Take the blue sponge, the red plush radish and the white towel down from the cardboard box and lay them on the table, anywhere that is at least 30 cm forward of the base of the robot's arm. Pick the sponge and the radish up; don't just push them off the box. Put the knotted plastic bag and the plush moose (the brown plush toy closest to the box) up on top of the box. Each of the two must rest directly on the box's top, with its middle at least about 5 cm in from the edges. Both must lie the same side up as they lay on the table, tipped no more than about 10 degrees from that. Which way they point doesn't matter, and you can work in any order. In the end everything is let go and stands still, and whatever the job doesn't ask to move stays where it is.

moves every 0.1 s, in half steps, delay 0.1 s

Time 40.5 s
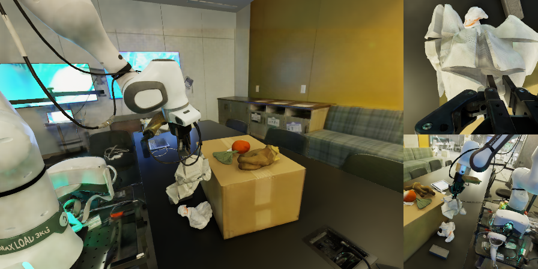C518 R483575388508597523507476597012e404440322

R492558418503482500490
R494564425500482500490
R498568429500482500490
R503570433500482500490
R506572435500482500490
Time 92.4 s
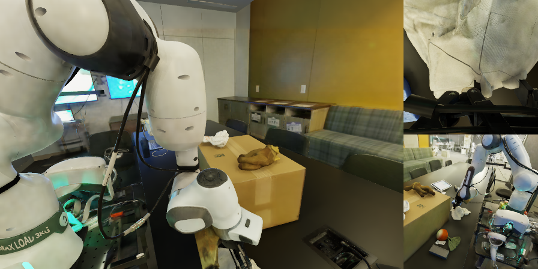C518 R524641341523597511477494597043e469483321

R485506496
R485506496500500503540
R485506496500500503540
R485506496500500503540
R493500499499498502535
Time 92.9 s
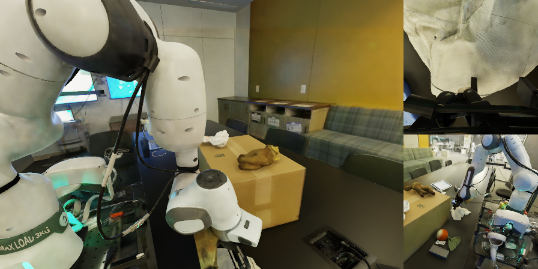C518 R521643340522597511478494597059e469483321

R503490503498498499526
R510486503500498497517
R510484503500498497509
R510486500
R508486499
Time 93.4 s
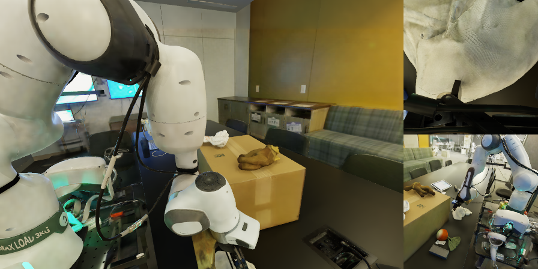C518 R521643340522597511477494597085e469484321

R506490499
R501494498
hold
R494502501
R493502499
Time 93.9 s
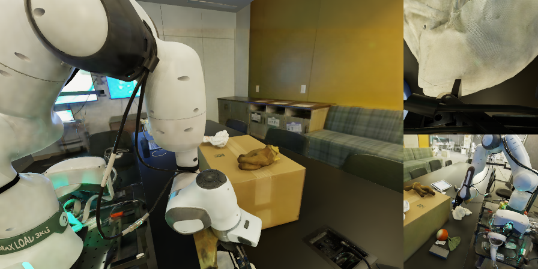C518 R522642340523597511476494597085e468481321

R487474497
R482446493
R479420491
R474404487
R470396486
R467396486
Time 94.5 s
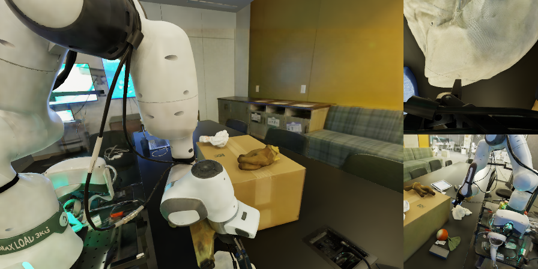C518 R521631339524597511476495597085e463474320

R472424490
R477452494
R484478497
R489494501
R494500501
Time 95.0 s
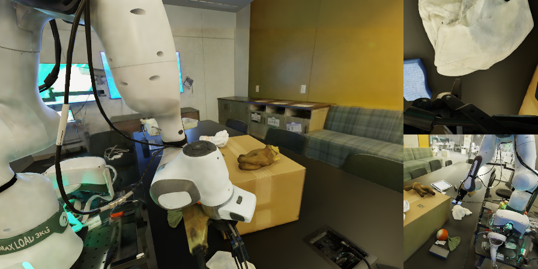C518 R517621338523597511475495597085e455464319

hold
hold
hold
hold
R503498503
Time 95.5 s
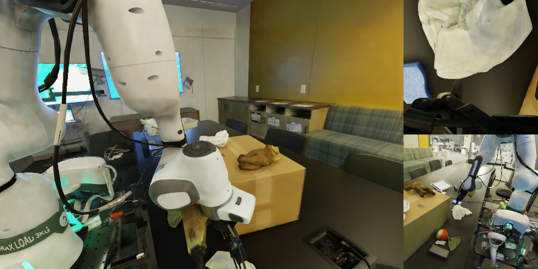C518 R517621337522597511476494597085e455464319

R503498503
R503500503
hold
hold
hold
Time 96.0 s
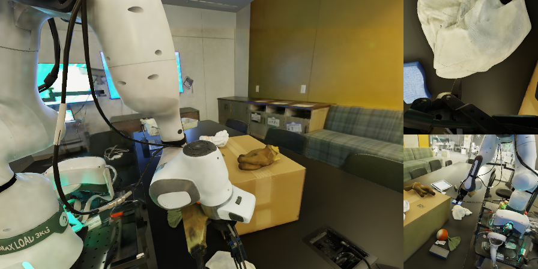C518 R517621338522597511476494597085e454464319

hold
hold
hold
hold
hold
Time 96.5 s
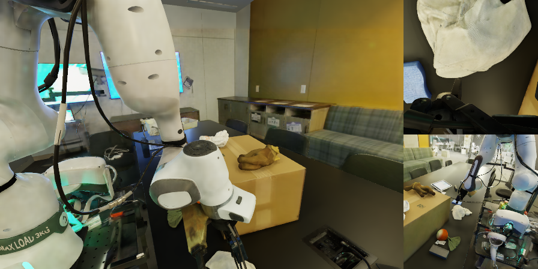C518 R517621338522597511476494597085e454464319

hold
hold
hold
hold
hold
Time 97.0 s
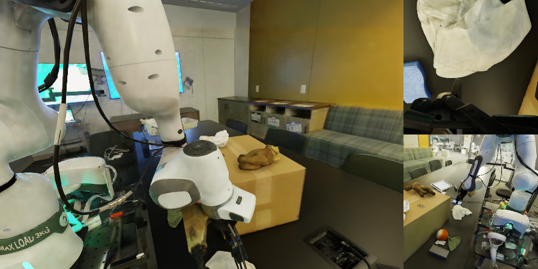C518 R517621338522597511476494597085e454464319

hold
